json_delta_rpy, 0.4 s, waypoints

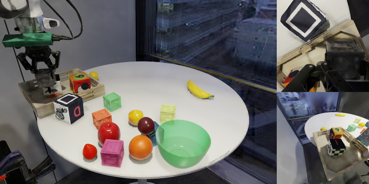R 382 227 154, 2 4 -100, -83 55 0, 48. Camera 185 -490 448, 60 64 -48, 72 -69 0

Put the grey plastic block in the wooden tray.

{"arm": {"position": {"x": 28.0, "y": 39.5, "z": -72.9}, "rotation": {"roll": -1.9, "pitch": 1.4, "yaw": 16.5}, "grip": 0.09}}
